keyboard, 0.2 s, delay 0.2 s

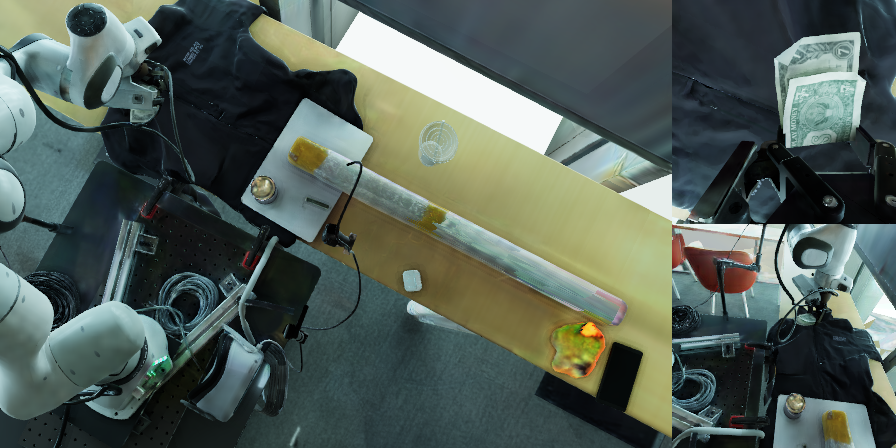R -427 1369 494, 0 100 0, -100 0 7, 65. Camera 1480, 1 99 13, 100 -1 0

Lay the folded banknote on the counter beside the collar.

> a44 r1 w26 q13 x10
